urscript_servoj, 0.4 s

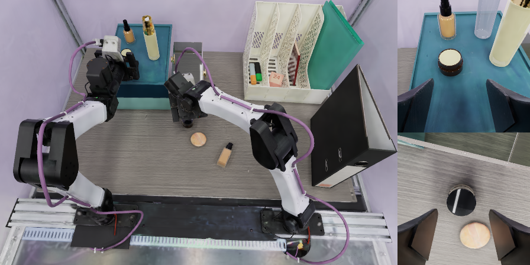R joints 48 127 107 -43 17 30, 362 55 64, 50 12 -86, 25 -97 1, 73. L joints -3 91 50 35 1 -1, 489 280 209, 99 -7 -9, -7 -100 2, 70. Camera -128 7 834, 48 1 -88, 4 -100 1
servoj([0.8461, 2.2168, 1.8596, -0.7523, 0.3019, 0.5245]) # right
rq_move(39) # right
servoj([-0.0491, 1.5844, 0.8790, 0.6171, 0.0209, -0.0123]) # left
rq_move(48) # left

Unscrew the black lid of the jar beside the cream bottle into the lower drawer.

servoj([0.8358, 2.2400, 1.8463, -0.6984, 0.2830, 0.5119]) # right
rq_move(37) # right
rq_move(47) # left
